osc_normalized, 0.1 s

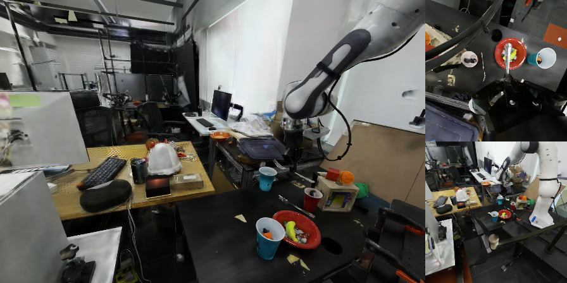R 491 -62 254, -20 3 -98, 5 100 2, 7. Camera 247 601 602, 70 -61 -36, -65 -76 4

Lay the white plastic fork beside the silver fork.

[-0.008, -0.061, -0.147, 0.002, -0.004, 0.005, 1.00]
